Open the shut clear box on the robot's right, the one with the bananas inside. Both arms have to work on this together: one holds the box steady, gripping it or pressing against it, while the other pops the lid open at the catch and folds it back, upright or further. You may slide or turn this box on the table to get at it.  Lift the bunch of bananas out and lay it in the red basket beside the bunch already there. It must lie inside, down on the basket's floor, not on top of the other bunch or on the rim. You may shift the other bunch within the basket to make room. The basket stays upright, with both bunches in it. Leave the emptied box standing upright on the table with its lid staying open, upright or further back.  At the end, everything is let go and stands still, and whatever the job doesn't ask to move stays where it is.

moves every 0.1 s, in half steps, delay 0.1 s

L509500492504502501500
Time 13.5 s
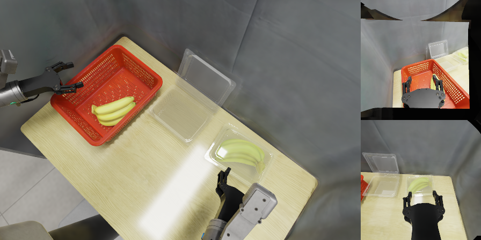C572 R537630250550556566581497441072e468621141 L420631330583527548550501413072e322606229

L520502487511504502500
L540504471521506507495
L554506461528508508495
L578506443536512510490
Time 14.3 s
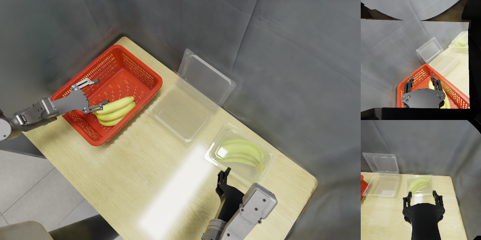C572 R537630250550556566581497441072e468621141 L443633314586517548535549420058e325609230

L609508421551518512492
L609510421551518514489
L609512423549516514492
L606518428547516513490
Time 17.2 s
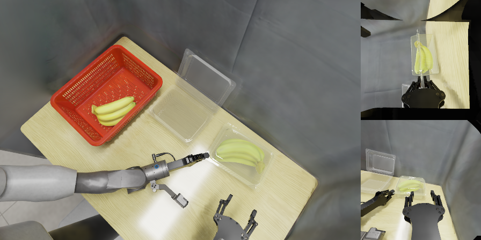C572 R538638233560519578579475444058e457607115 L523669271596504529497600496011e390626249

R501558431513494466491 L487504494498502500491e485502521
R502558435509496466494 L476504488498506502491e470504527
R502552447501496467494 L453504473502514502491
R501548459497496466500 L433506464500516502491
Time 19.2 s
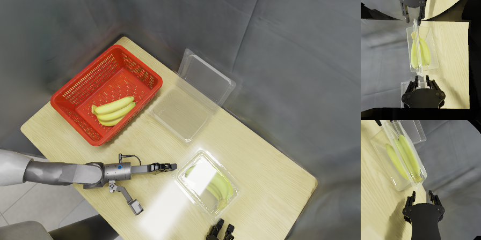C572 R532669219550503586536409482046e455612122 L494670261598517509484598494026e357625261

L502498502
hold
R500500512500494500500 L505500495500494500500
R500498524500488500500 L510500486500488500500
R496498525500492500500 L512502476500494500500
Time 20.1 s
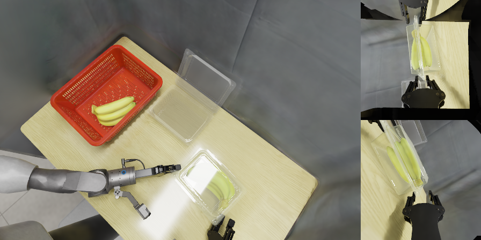C572 R533669222549503587535408483045e457613124 L498670260597516517484599493027e361626257

R457500535502492502500 L517500455498506498500
R457500533502490502500 L513496453498508498506
R457500533503488504500 L511492454496510501506
R455500534503488504500 L511486454496510501517
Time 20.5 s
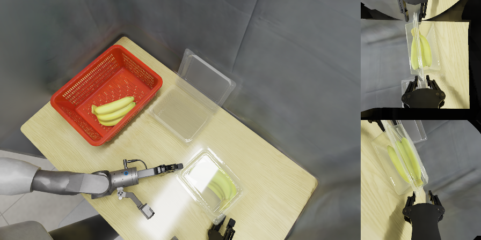C572 R534669223551503586534408482043e456614124 L499670261597517520484599494030e362627256

R455500534503488504500 L511478454498510498514
R455500534503486504500 L511478454497510496523
R455500532503486504500 L511480454495512497516
R456498531503488504500 L511480454496512499523
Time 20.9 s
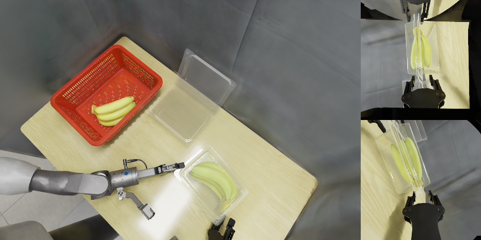C572 R534669223552503586534408483043e456614124 L500668261596517520484599494053e362627256

R456498531503488506500 L511482456496510499515
R460498529503488506500 L505488459496510499509
R463498524505486503500 L500492462498510498500
R472498515505488503500 L493494471498510498500
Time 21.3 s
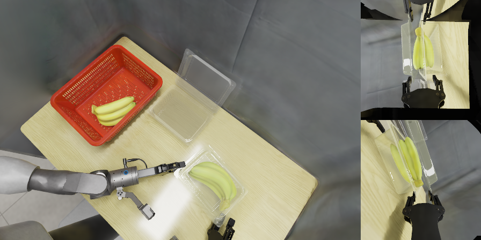C572 R534669223551503586535408483043e456614124 L500666261597517520484598494072e361626257

R483498507503490504500 L489494480496510499500
R492498499502492502500 L486496488496508499500
R499500494502494502500 L485496496
R501500496 L474494500
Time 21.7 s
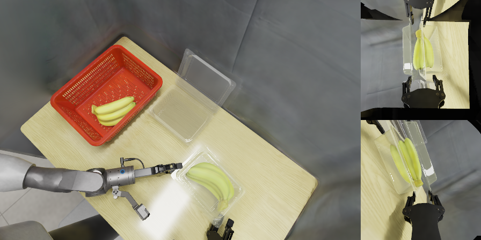C572 R532669222547502588536408483044e457613123 L497666260597517515484598493072e358625259

R503500495 L462492502
R497500496497498494500 L451494496491498497494
R495500497494496491500 L446494495481496495494
R487504496491494483491 L465496483452490490471
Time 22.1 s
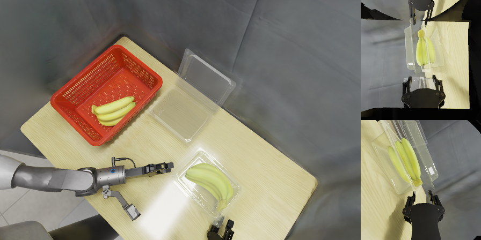C572 R532668222546502589535408484044e458613123 L490664260598516515486598488069e352624258

R481502495490492475491 L488498478428484483475
R479506493488492476488 L499496472420480481460
R479506493488492476493 L498500476420480481472
R477504496488492476490 L498500478420480481467
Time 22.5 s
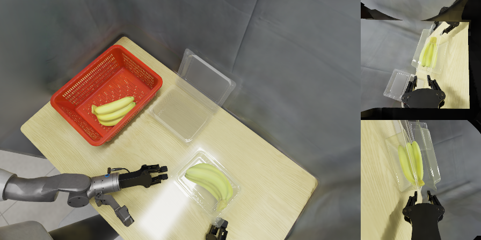C572 R529669221541501591519402493032e460612122 L487663255597513519500580441027e348624249

R477504496488492476494 L499502484418480483480
R483504495491494481494 L498502490418480483492
R487504496494496487500 L498500498420480481500
R494502499497498494500 L498500500435484484500
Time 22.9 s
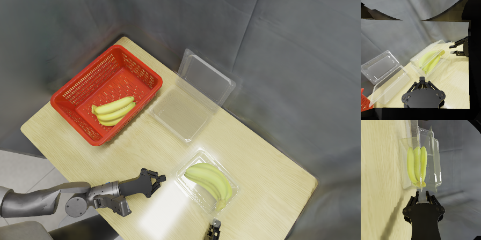C572 R525670221537502593503400501024e460610120 L487663253596513525520531407000e349624238

L498500500447488488500
L500498502472492492500
L500498502493496497500
hold
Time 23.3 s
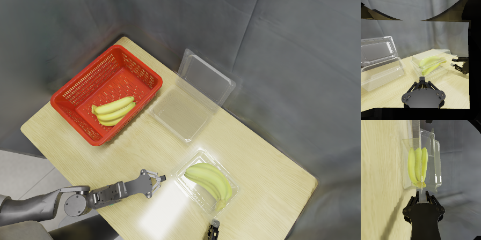C572 R525670220537502593502400502023e460610120 L487663253595514527528500404000e349624232

hold
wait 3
R496500501500500500492 L509502505500502500500
R494500503500502500492 L520506509500504500500
R492500503500504500489 L531506513
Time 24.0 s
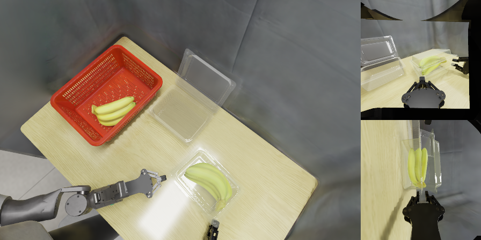C572 R524670221537502593502400502018e460610120 L488664253595514527527500404000e350624232

R492500503500504500493 L537504514500504500500
R496500503500502500487 L534502511e528510524
R500500502500502500491 L528500510e524508524
L517490505501500504500
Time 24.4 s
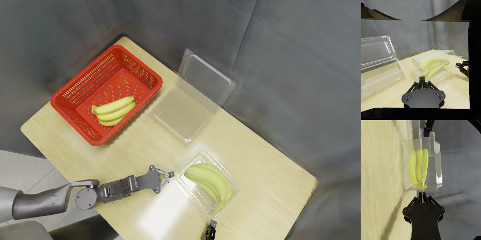C572 R523670221538503592502400502004e459610120 L494665256596514525526499403000e355626235

L509480507499500506500
L514456510496500511500
L516446514495500517500
L529428526493500519500e522506523
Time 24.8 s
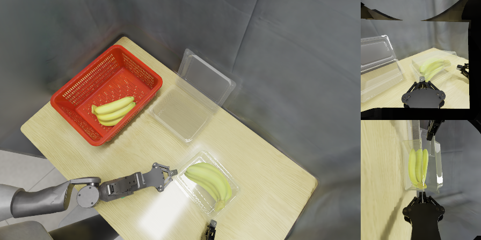C572 R523670221539502592502400502004e458610120 L497661258594523525526500403000e357627237

L540424534494500523500e546512531
L554420544496502523500
L563424551492500526500
L568440560492500526500
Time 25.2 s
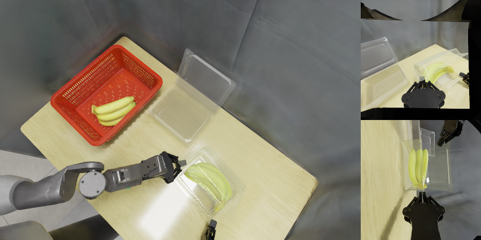C572 R523670221539502592502400502004e458610120 L504649264587543523525500403000e368628242

L575450563492500526500e632488562
L576476567493500530500e633472572
L579484572497500529500
L571502563494500527514
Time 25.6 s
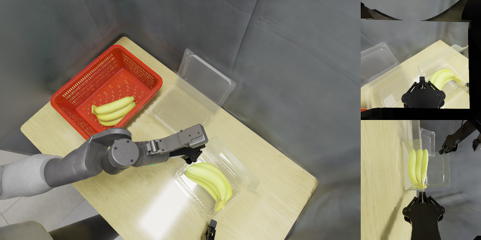C572 R523670221539502592502400502003e458610120 L518644276576562519525499403000e393625252

L564516554492500528505
L530516520495500519506e555462540
L498508490496500511500e513488518
R496500501500514500497 L482520442490502504515
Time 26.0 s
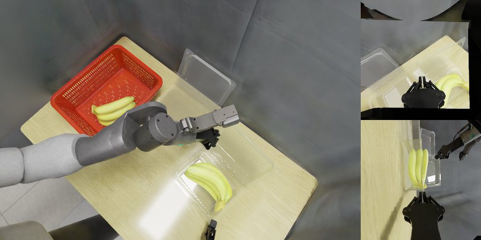C572 R523670221539502592502400502003e457611120 L527646283565574516526498403005e409617259

R494500503500530500497 L483526408486504498513
R485500507502536502497 L488538374479506495520
R487498506502538502497 L493540369479504495513
R489498506502540502497 L495538371481504497510
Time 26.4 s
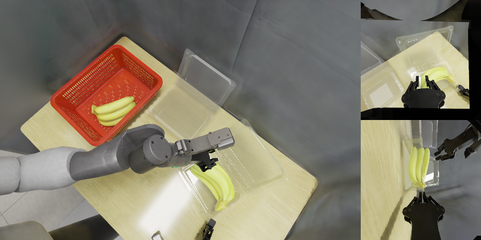C572 R523670222558503582502400502004e448612123 L524652265566575506524487404026e405620254

R487498506502540502497 L498534375485504496500
R485500508502538502497 L500532378488504498500
R485500508502534502497 L498534379488504500500e501500506
R491498510502520500497e487506520 L499524409492504499500
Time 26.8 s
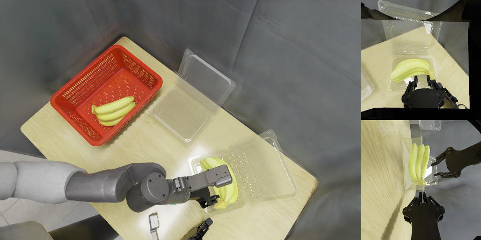C572 R521670222579503562503400501004e435615130 L525659239568573497523475406032e402622251

R495498507e512502498 L499518441
R499498506 L499508472
R497498505 L500502490
R497498505
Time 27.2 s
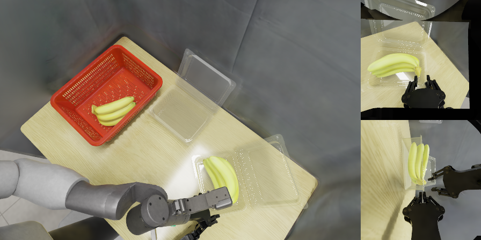C572 R521670222582502557502400500004e434616132 L524662229568573494521473406032e403622251

R497498505
R499498504
hold
hold
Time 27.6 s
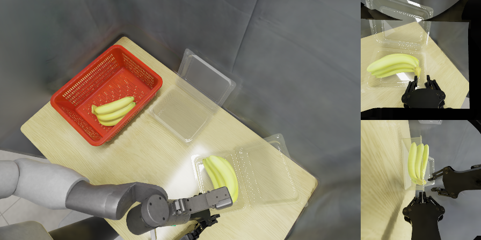C572 R521670223582502557502400500004e434616132 L524662229568573494521473406032e403621252

hold
hold
hold
hold
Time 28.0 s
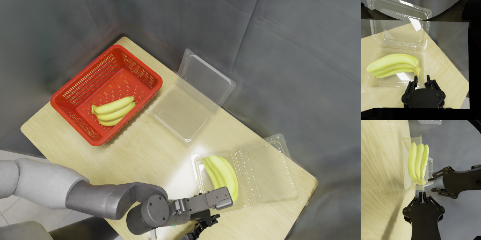C572 R521670223582502557502400500003e434616132 L524662229568573494521473406032e403621252

hold
hold
hold
hold
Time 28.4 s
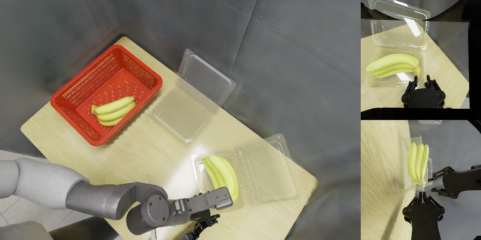C572 R521670223582502557502400500003e434616132 L524662229568573494521473406032e404621252

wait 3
L501510506508504501500
L504520513519510503500
L513530516521510503500
Re515498490 L519534515517508503500e534476533
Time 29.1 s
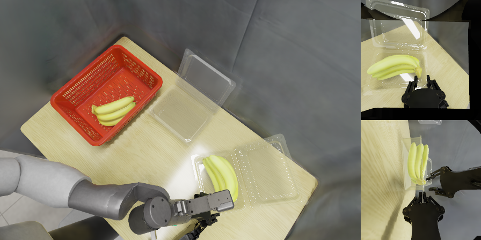C572 R521670223582502557502400500003e434616132 L525665230567574497517480404032e406620254

Re516498489 L526536508509504503500e543466542
L532534509
L522528513
L509532517507502503500
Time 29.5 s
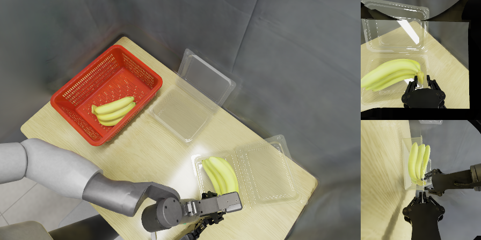C572 R521670223582502557503400500004e436616131 L532669230568574498515483403032e413613261

L496530511505500505490
L487528508505500507490
R498496500e513498490 L483528509505500507472
Re515498490 L484528511505500507476
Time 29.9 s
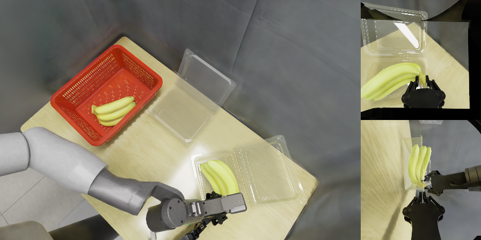C572 R520670222582503557503400500004e436616131 L534669230568573498515483403021e418608265

R502496502 L484524515503500506484
R502496502 L484516515505500505486
R502496502 L484496515503498506486
L483478509503500506486
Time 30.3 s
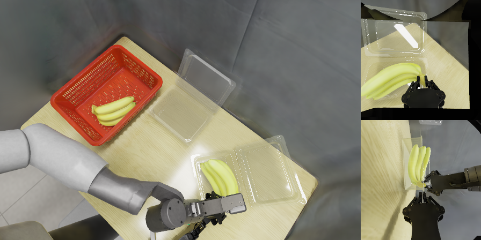C572 R520670223582502557502400500004e438615130 L533669230568574499515484402016e419607267

R502504498 L487444504
R499510494 L490418500
R497510496498500502523 L489404508500500498488
R497510496498500502523 L482402515500500498488
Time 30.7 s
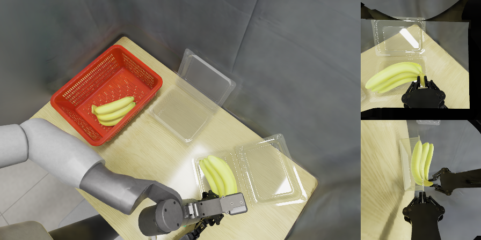C572 R521669223582501557502400499005e438615130 L530658231566575499515486402014e417607271

R494504491498500502520 L474406527500500498488
R491502483498500502506 L471410531
R485500470500500500508 L478432528
R481500460500500500507 L487452518
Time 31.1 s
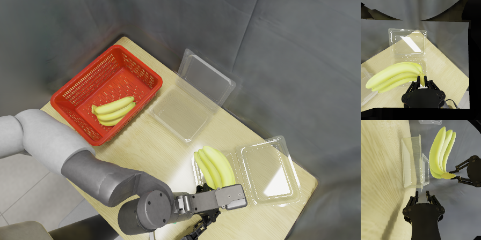C572 R519670221582502557503400500028e437614128 L524641236566576499515486402014e415605276

R484500464500500500507 L493476509e500482522
R488498474 L499490504e506480521
R496498487e506494489 L501496504
R499498494e509498492
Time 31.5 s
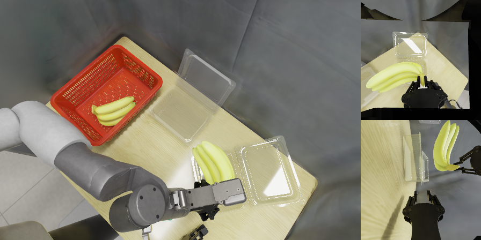C572 R516670215582503557503400500036e436612125 L523637238566575499515485402013e414603280

hold
R501496504
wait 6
L490496514500494498490
L478494526500488498490
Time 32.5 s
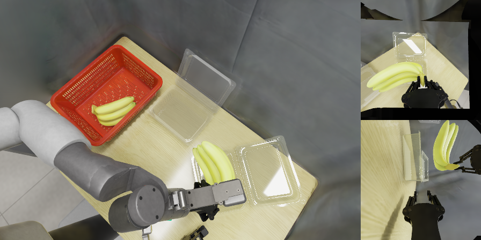C572 R516670214582502557503400500036e437611124 L522637238566575500516486402013e413603280

L453490548501476496490
L437484563501468494490
L420480580499460494490e434520529
L412476591499456492490e459422606
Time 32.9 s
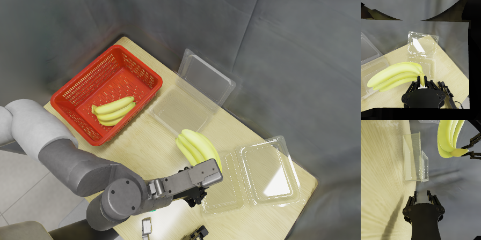C572 R516670214582502557503400500036e437611124 L512634250568572514534486407013e406604285

L406474596501454492490
L405466615511454490490e512240636
L400464630513450490490e508244584
L397466636511448492490e495280541
